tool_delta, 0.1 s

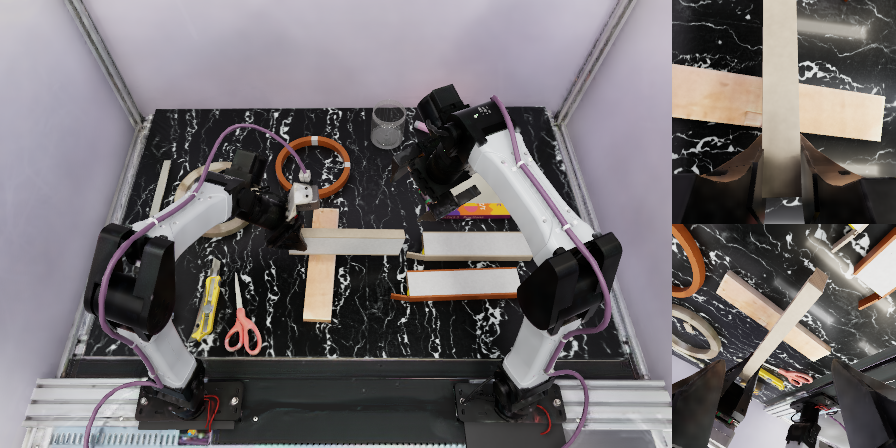R 130 725 504, -13 96 26, 52 29 -81, 86. L -83 844 477, 78 63 -1, 8 -12 -99, 22. Camera 949, -1 85 52, 100 2 0

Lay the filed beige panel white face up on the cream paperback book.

R490494520500503502501 L534498504500513478478
